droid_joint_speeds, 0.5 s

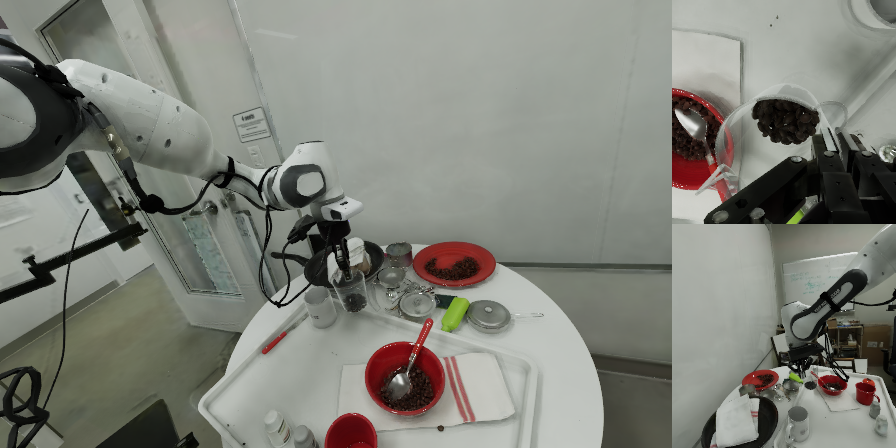R joints 18 37 -14 -95 4 127 48, 661 43 192, -7 -10 -99, 70 70 -12, 4. Camera 295 -426 597, 57 72 -39, 69 -68 -24

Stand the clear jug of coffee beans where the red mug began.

[-0.04, 0.27, 0.05, 0.06, 0.03, 0.19, 0.00, 1.00]
